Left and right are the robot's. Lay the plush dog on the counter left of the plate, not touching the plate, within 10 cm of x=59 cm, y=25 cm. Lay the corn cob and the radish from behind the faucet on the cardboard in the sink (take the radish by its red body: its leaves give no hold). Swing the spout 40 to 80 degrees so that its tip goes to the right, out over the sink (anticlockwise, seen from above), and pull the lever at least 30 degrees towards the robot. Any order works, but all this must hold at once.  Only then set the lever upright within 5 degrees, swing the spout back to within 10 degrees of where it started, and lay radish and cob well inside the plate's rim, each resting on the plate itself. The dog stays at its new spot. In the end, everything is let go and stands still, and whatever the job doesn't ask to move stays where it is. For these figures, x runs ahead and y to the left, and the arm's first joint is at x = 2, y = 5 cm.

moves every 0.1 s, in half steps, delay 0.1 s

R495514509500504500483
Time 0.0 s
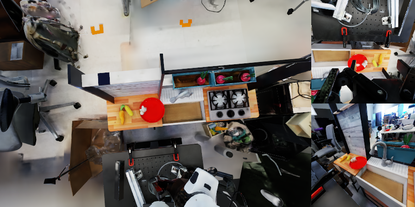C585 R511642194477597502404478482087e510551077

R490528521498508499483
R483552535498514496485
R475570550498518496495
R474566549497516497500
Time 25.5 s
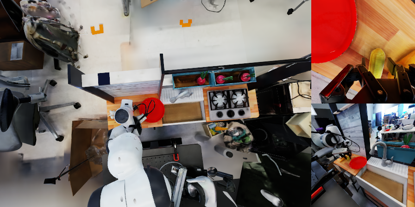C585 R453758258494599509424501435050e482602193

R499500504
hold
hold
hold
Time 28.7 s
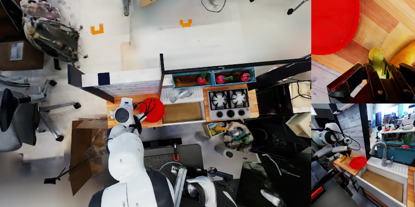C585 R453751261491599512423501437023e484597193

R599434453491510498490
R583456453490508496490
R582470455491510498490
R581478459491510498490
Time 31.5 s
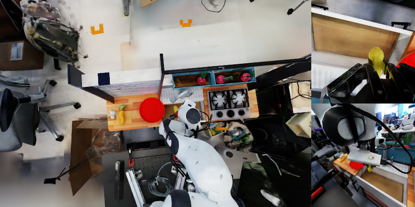C585 R539746254495600505405497470023e528590188

R514592502494500500490
R511582502
R511586502
R513586506
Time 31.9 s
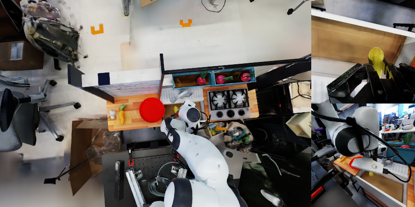C585 R539758253493600503405495470023e530599190

R513586509
R513572509
R513564509
R513554509
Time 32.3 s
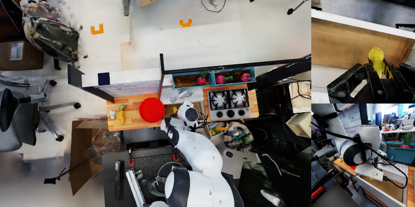C585 R539769253493600503405494471023e531608192

R512546508
R512540508
R512534505
R512526505
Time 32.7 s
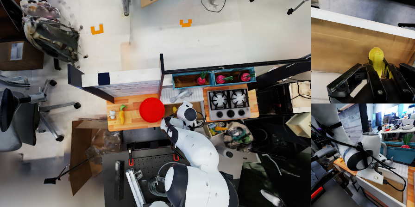C585 R539774254493600503405494471023e532614193

R512522505
R512520505
R510522504
R510522504
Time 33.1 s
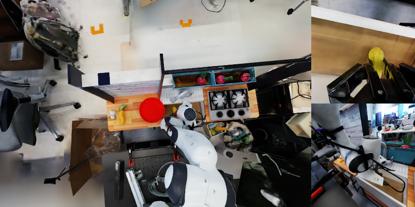C585 R539777254493600503404494471023e532617193

R510520501
R510514501
R510508501
R510504501
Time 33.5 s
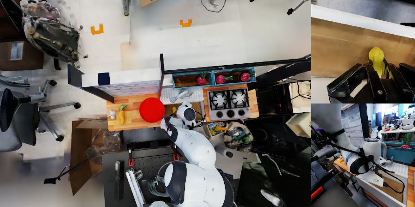C585 R539780254493600503404494471023e532619193

R510502501
R507502501
hold
hold
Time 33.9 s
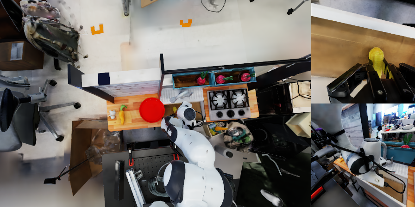C585 R540780255494600503405496470023e531620194

hold
hold
hold
hold
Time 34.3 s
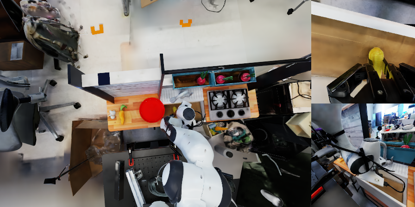C585 R540780255495600503405496470023e530620194

hold
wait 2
R500498500500502500540
R500498500500500500540
R500498500500500500540
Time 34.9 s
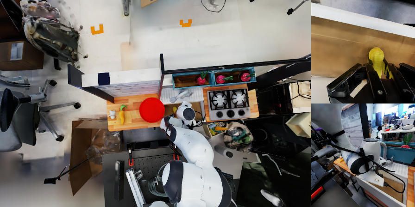C585 R541780255495600503405496471028e530620194

R500500500500500500540
R500500500500500500531
R500500500500500500523
R500500500500500500514
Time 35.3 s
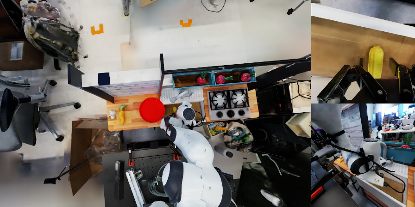C585 R541780255495600503404496471068e530620194

R500500500499500502505
hold
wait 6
R497482497
R497464497
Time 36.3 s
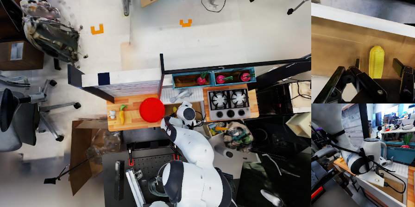C585 R541780255495600503404496471073e530619194

R498428496
R498394493
R505360491
R509336489
R523328501503502503500
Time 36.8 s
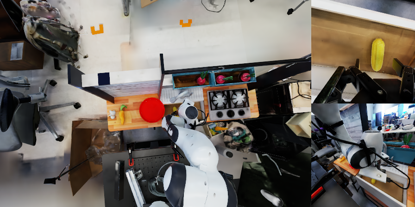C585 R543767259495600505404497471073e531609192

R533332510511506502500
R544344522516508503500
R552358529517508504500
R555368537520508504500
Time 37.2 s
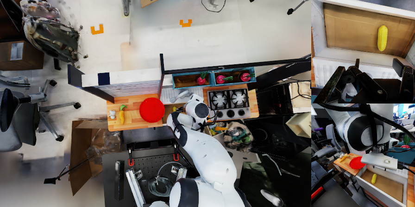C585 R552745266496599513403499476073e535595187

R555374543520508504500
R554376547520508504500
R555378553520508504500
R551382566522508506500
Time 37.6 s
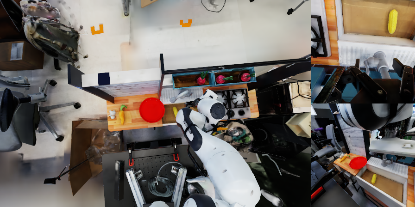C585 R561730274496597523402500482073e539588182

R552388577523506504500
R540412582520506504500
R524438579519504503500
R512462571513502503500
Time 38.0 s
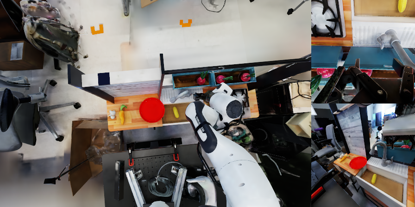C585 R572712287497593536401501489073e542585178

R501482554510500504500
R498496548509500502500
R496502544507500501500
R495504543507500501500
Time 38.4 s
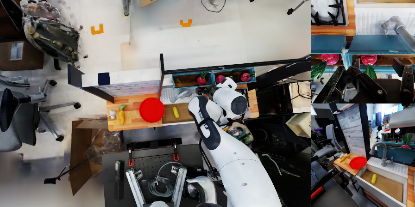C585 R573710294497591540400500491073e543587179

R493502542507500501500
R493502539507500501500
R492500530
R492500528
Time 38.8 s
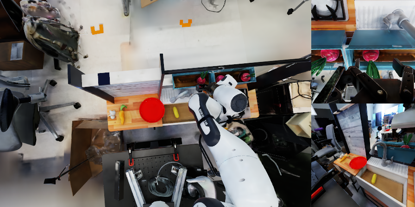C585 R573710298497591542400500491073e543589180

R492500528
R491500529504500501500
R491502529
R489502522
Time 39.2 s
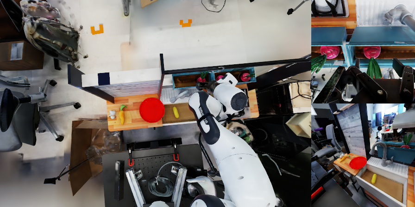C585 R574709301497590544400500492073e543591181

R488502516
R488502511
R489500509
R488500508
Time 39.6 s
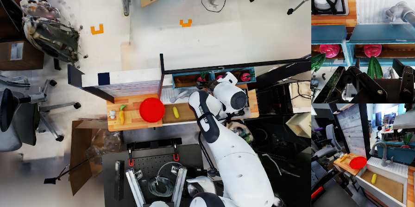C585 R574710302497589545400500492073e543592182

R489500506
R493500505
hold
hold
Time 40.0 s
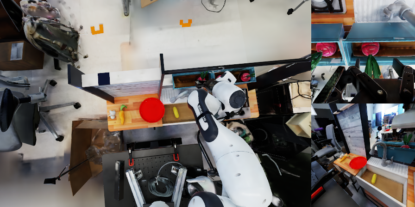C585 R572710303496589545400499492073e543593182

R505502497
R505502497
R504502495
R503500497
hold
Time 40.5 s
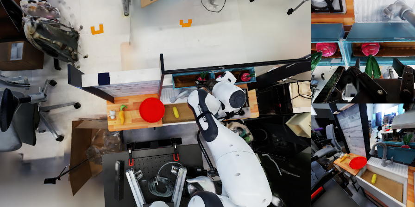C585 R573710303496589545400500492073e543593182

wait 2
R505512507
R509524514
R513542522
R513554527
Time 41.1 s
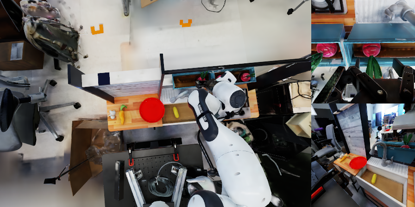C585 R574712304496590544400500492073e543595183

R511556530
R508550528
R506542527
R504532522
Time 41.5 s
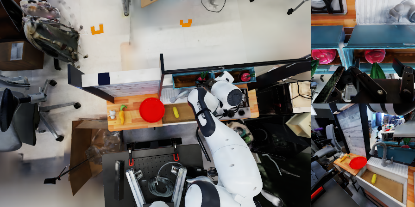C585 R574719306496590544400499492073e543601185

R504526520
R504520517
R504520514
R502520513
